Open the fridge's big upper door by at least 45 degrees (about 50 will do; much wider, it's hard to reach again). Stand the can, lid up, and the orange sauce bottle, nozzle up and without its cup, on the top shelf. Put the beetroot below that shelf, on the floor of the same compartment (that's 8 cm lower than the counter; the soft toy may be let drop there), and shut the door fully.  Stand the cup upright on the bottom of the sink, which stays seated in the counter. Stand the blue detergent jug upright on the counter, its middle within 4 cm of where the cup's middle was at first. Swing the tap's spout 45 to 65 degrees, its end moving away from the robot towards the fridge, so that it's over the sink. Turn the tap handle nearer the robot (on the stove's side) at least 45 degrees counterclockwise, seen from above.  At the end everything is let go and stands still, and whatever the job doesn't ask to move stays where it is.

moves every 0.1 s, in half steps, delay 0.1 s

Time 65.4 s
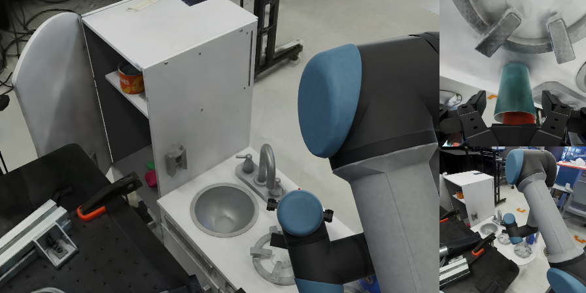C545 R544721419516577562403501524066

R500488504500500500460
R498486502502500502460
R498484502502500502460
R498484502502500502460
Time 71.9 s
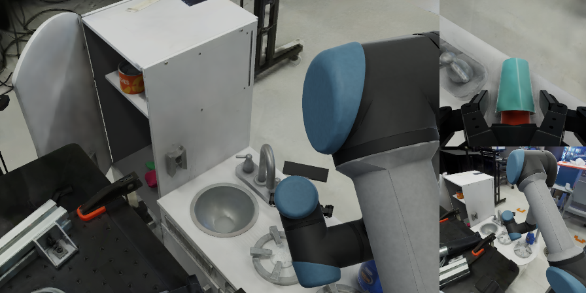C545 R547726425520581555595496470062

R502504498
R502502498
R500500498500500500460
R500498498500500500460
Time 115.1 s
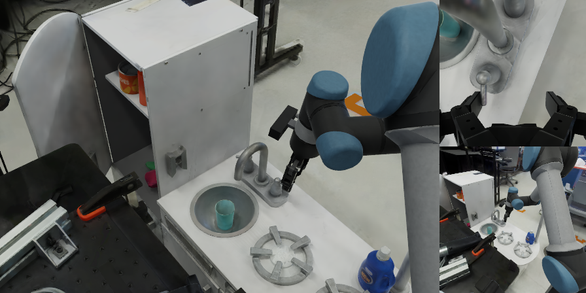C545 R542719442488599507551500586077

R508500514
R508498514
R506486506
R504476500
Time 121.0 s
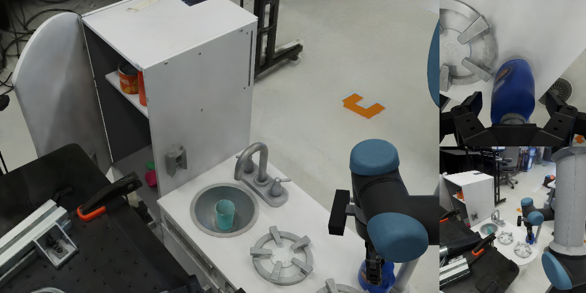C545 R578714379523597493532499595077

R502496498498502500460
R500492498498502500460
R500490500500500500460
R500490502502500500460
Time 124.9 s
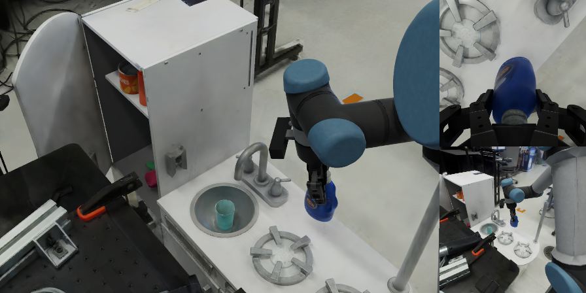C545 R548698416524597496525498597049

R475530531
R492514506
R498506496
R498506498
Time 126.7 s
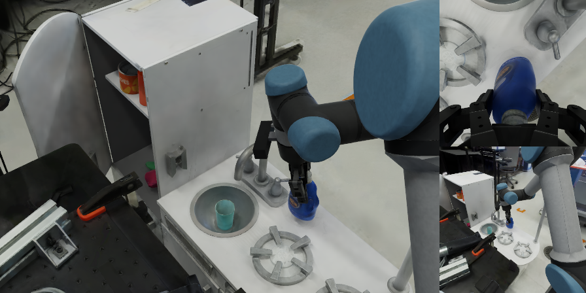C545 R545707421523597494524500597049

R500532500
R500522500
R502514500
R502508500
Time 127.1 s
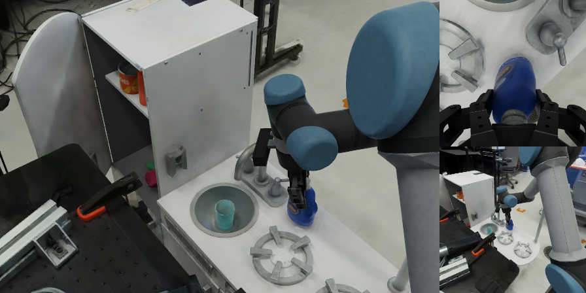C545 R545712421524597494524500597049

R502508500
R502506500
R502504500
R502502500500500500525
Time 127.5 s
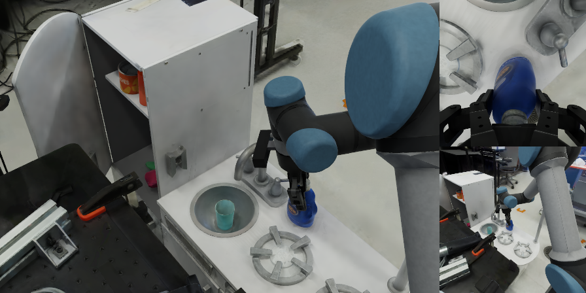C545 R545713421524597494524500597049

R502502500500500500525
R500500500500500500525
R500500500500500500519
R500500500500500500506
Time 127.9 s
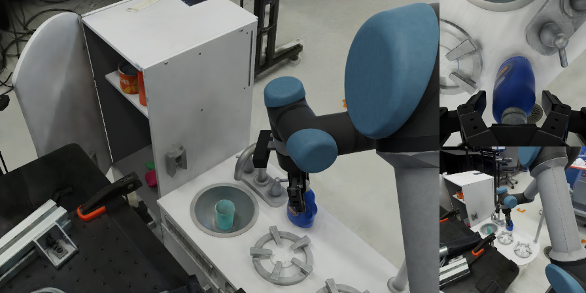C545 R545713421523597494524500597074

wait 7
R500488500
R498476500
R496466500
R494464502
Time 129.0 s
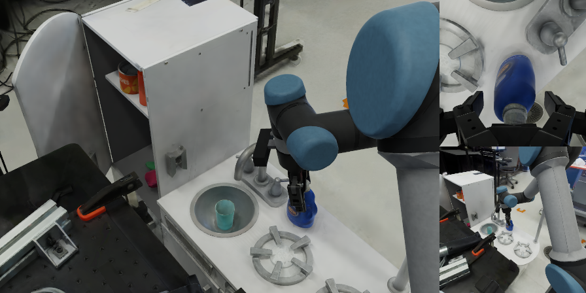C545 R545710421524597494524500597074

R494460504
R494460506
R494462506
R492462506
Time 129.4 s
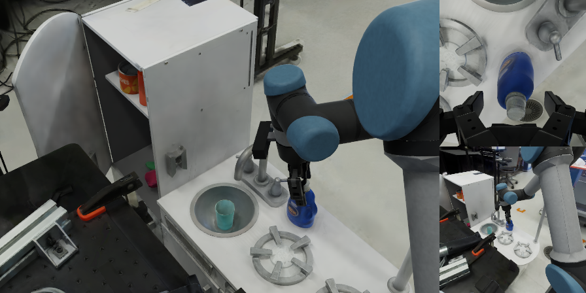C545 R545705421524597494524501597074

R492460506
R492458506
R494458506
R492458504
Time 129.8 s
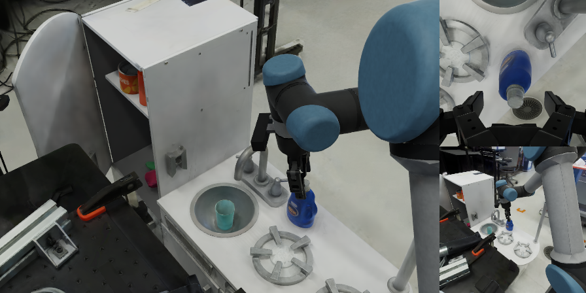C545 R544699421524597494524501597074

R492458504
R492462504
R496474506
R496484504
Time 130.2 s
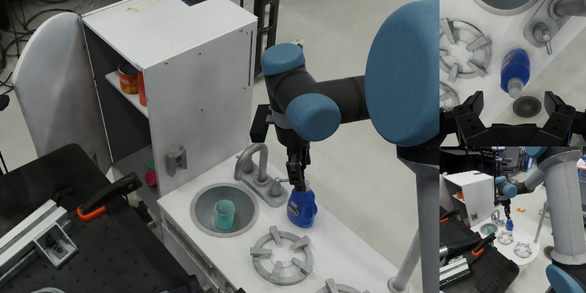C545 R543694421524597494524501597074

R496490504
R496490504
R498492504
R498492504
R498494502
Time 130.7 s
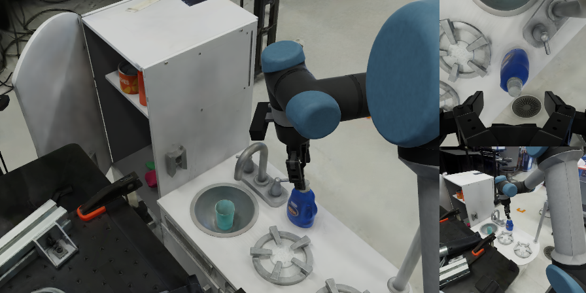C545 R543694421524597494524500597074

R498496502
hold
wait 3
R492494504502502500500
R469478519510508504500
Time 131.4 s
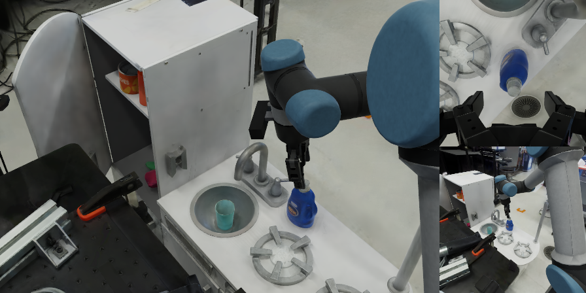C545 R542693422523597494524500597074

R435452540522516511500
R398424556531522519500
R366394565539528525500
R338368566543532534500
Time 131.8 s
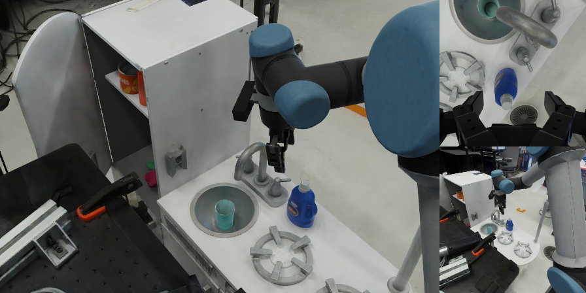C545 R526681430514599508537487592074

R318342560545536542500
R302320547542534550500
R297302527540534557500
R300292507534530561500
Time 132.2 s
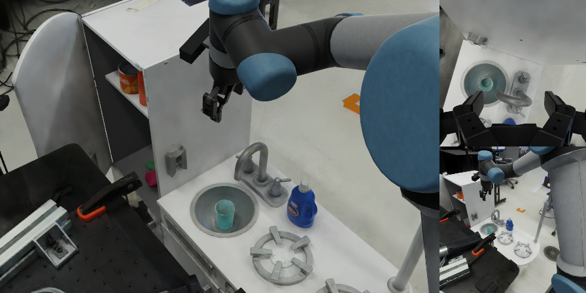C545 R492651439490594534561478577074

R310288485528526563500
R327294470520520561500
R351310457516516557500
R382338454510512548500
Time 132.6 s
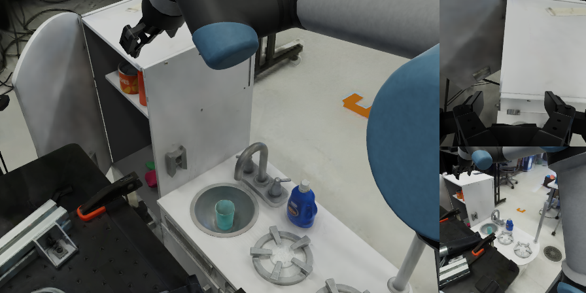C545 R460614435463578550576495564074

R413374457507508536500
R447420472503504522500
R476464487502502510500
R494490498
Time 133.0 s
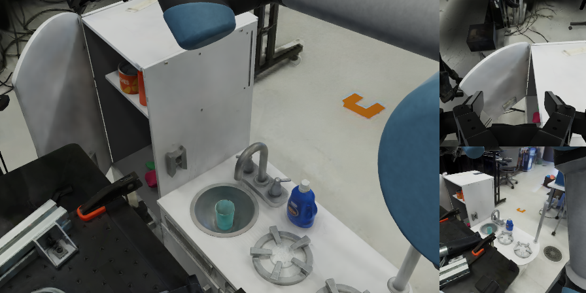C545 R448597429452570554579506561074

hold
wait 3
R490504508498502502500
R461520527496508504500
R422542549490518508500
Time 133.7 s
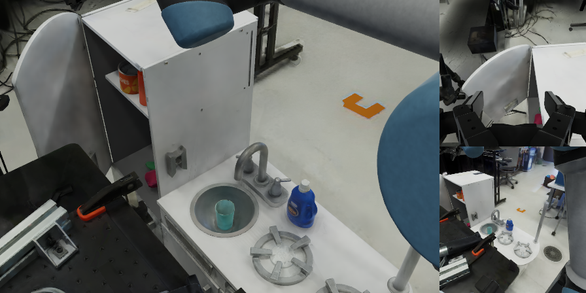C545 R446597431452569554579508560074

R388570566486526510500
R370592567484530511500
R366610559484532511500
R378618544486530511500
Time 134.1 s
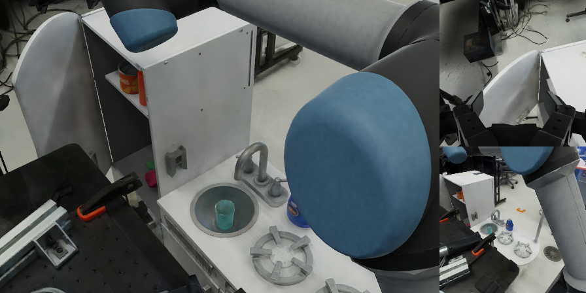C545 R425609442456571556588519545074

R401606529488526510500
R437576516492516506500
R472542507496508500500
R494522502
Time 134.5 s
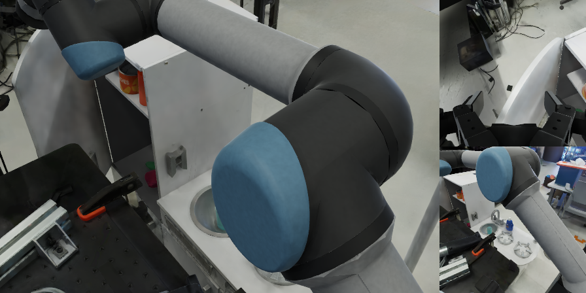C545 R411622446460571557591525533074

R498514500
R498516500
R500516500
R500512500
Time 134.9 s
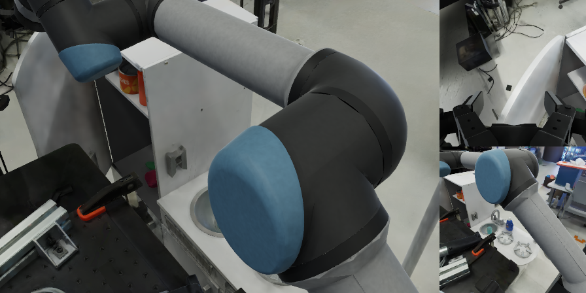C545 R411623446460572557591524532074

R500506500
hold
hold
hold
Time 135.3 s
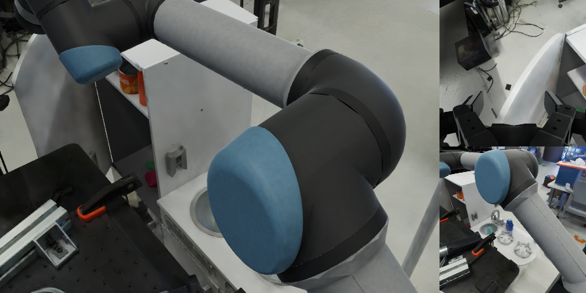C545 R411624446461572557591524532074

R502512500500498500511
R504524500500498500511
R506534500500498500510
R506530500
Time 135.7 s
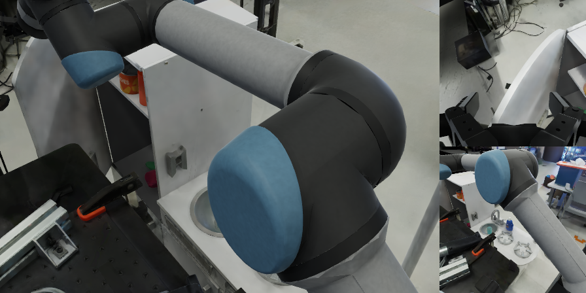C545 R411627446460572557591524533085

R506530502
R506530502
R506526502
R518516501502496498500
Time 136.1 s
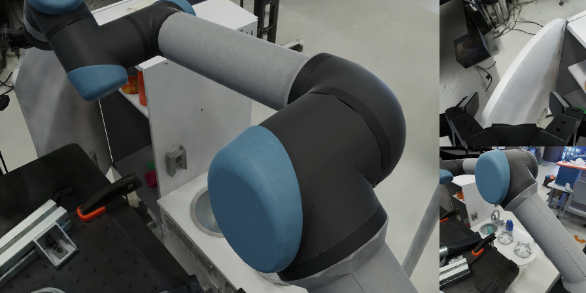C545 R412633446460572557591524533085

R528504499502492494500
R536498497504490494500
R534492497504490494500
R536492497504490496500
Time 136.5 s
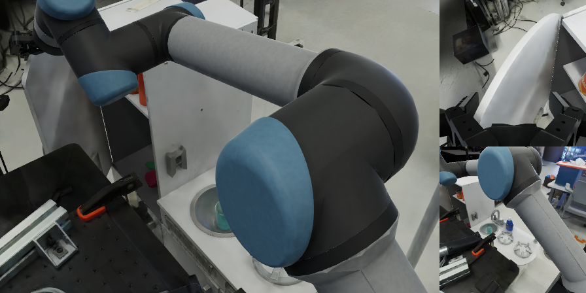C545 R417634445460572556590520538085

R536488497504490494500
R536488497504492496500
R524486499504494496500
R526486503504494498500
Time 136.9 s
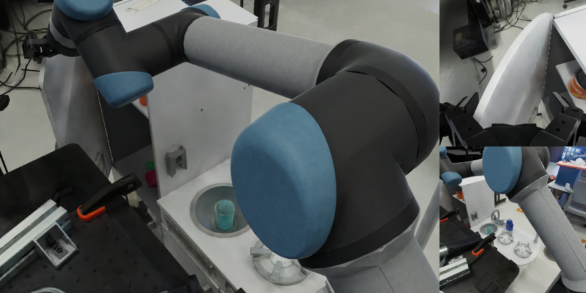C545 R423634444459573555589516544085

R528486503506492496500
R536486505506490496500
R536484505506490494500
R536484505504490494500
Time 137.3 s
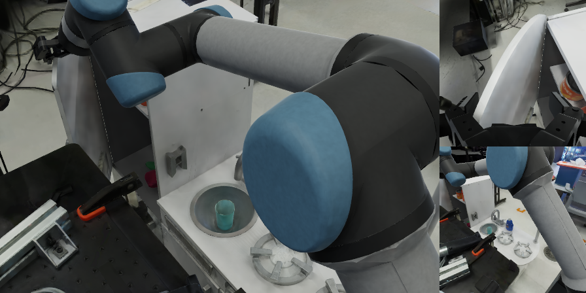C545 R427634445459572555586512549085

R536484505506490494500
R534486505506490496500
R534486507506492496500
R534486509504492496500
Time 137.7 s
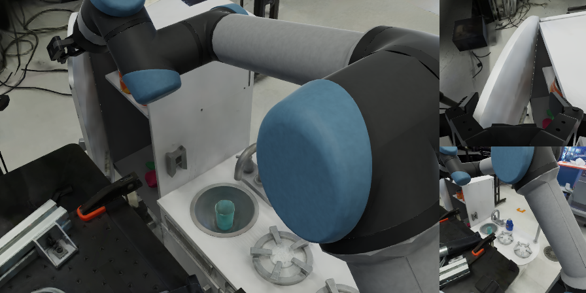C545 R433633446458572555584508554085

R536486511504492496500
R536486511504492496500
R536486511504492496500
R534484511506492496500
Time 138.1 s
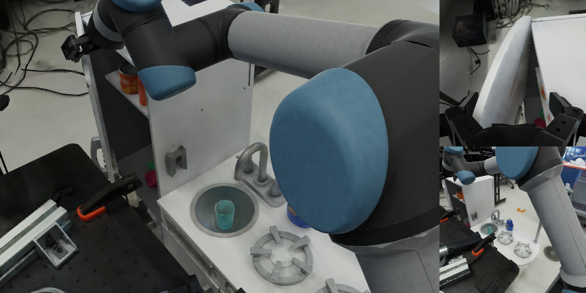C545 R439633448458573554581504558085

R534486513506492496500
R526486509504494498500
R526488511
R526488511
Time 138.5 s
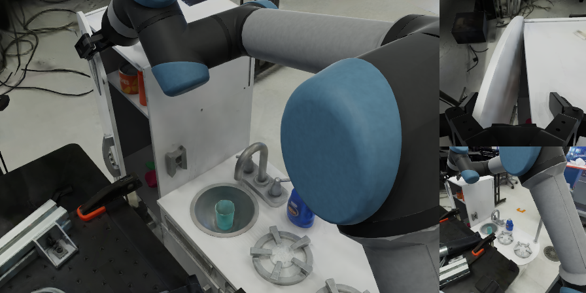C545 R443632449457573554579501562085

R531488515502498500500
R533488517
R533488517
R533488517502498500500
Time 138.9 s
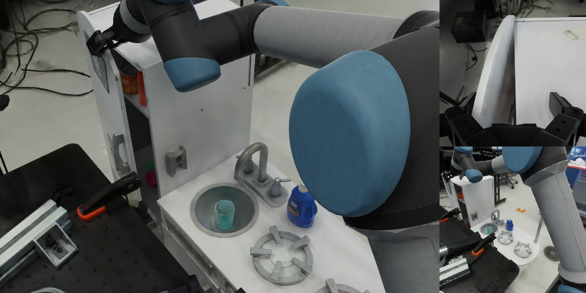C545 R449632452457573553578501562085

R530488513
R526488513
R524490513
R520490513
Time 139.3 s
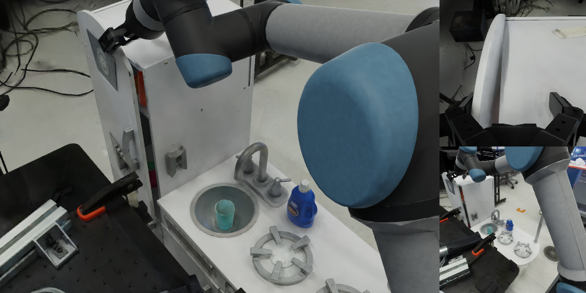C545 R453632455456573553578500563085

R516490509
R508488504
R506488502
R504488502
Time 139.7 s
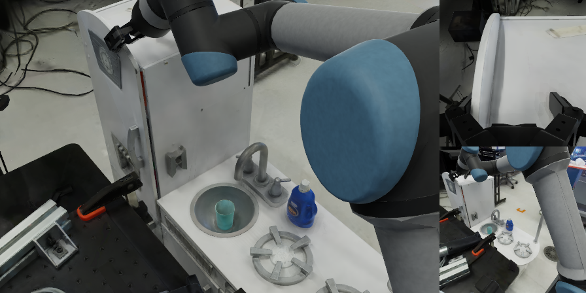C545 R454632456456573553578500563085

R504488502
R504478494
R502470488
R503466482
R501470480
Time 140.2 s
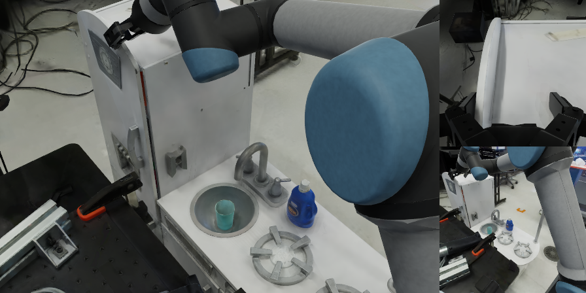C545 R455628454456572554578500563085

R501478484
R501478484
R503476484
R505470482
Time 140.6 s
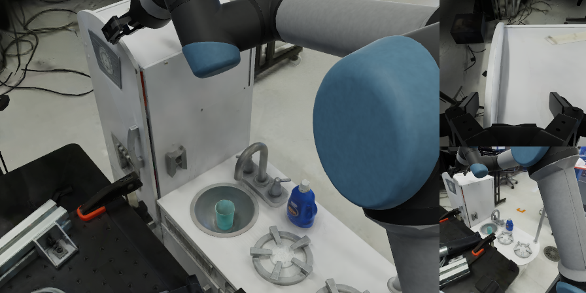C545 R455624452456572554578500563085

R505470482
R505474484
R502484488
R500494494
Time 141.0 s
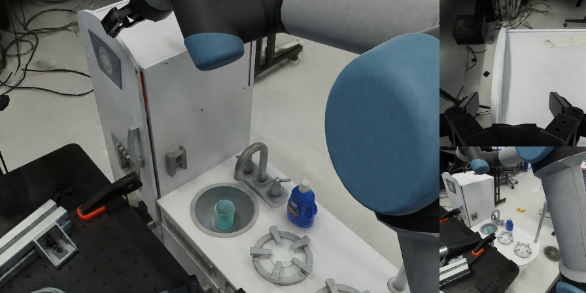C545 R456620450456572554578500563085

R498500496
R498500496
hold
hold
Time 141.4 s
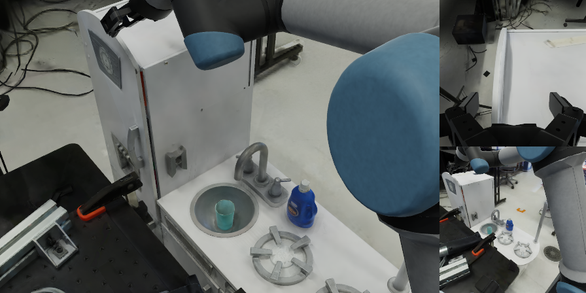C545 R456620449456572554578500563085

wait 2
R513486476496504496500
R543460425484510489500
R572436374477516483500
R572442378479514483500
R540468431490508492500
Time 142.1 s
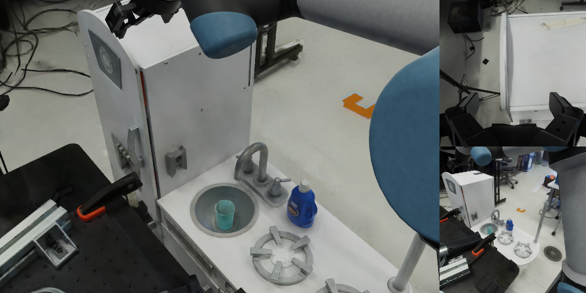C545 R466611432467581548582500557085

R513492482
hold
hold
hold
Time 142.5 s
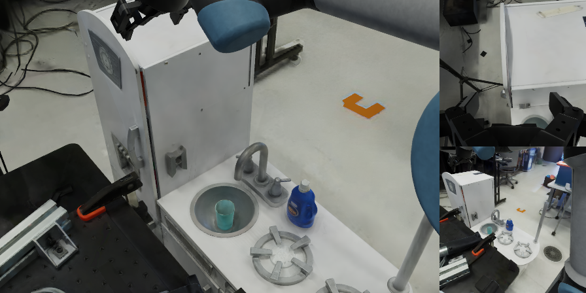C545 R468610429468582548583500556085

hold
hold
hold
hold
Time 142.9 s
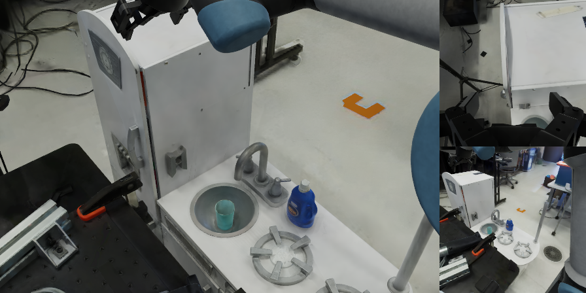C545 R468610429468582548583500556085

hold
hold
hold
hold
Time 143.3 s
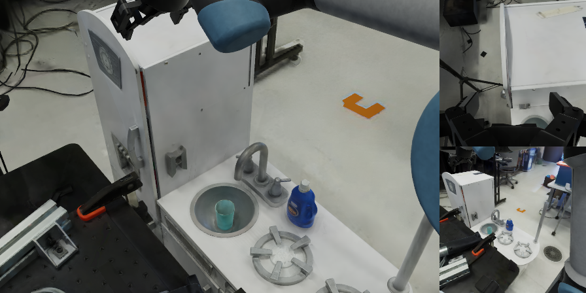C545 R468610430468582548583500556085

hold
hold
hold
hold
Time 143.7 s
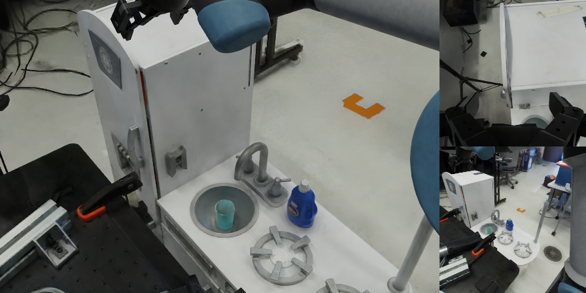C545 R468610430468582548583500556085

done
